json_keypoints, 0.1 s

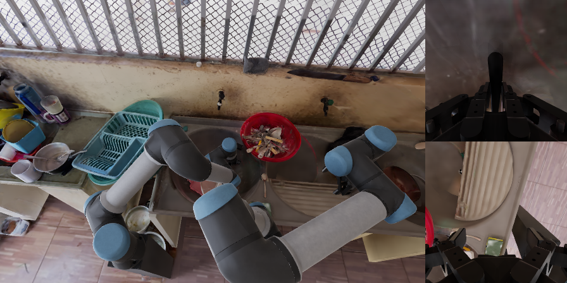R 267 -494 294, -2 3 -100, -97 -23 2, 85. L 556 -138 -144, 17 -10 -98, -40 -92 2, 16. Camera -118 -49 1072, 56 2 -83, 8 -100 2
{"right": {"points": [269.6, -498.3, 413.7, 317.8, -482.3, 292.9, 215.6, -506.4, 294.6]}, "left": {"points": [535.3, -126.0, -26.6, 548.9, -154.6, -143.7, 563.3, -121.6, -144.5]}}

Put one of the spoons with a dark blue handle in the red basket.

{"right": {"points": [269.7, -498.5, 413.7, 317.9, -482.4, 293.0, 215.7, -506.5, 294.6]}, "left": {"points": [537.9, -123.5, -12.4, 555.6, -147.0, -129.2, 560.8, -127.5, -130.5]}}
